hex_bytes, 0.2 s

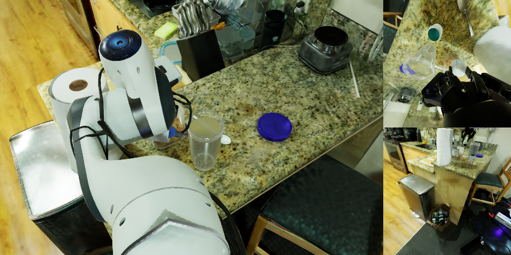R -100 623 544, 4 93 36, -98 -2 18, 45. Camera 824, -1 77 64, 100 1 0

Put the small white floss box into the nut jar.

69E7F37F07A67D76E9C0D
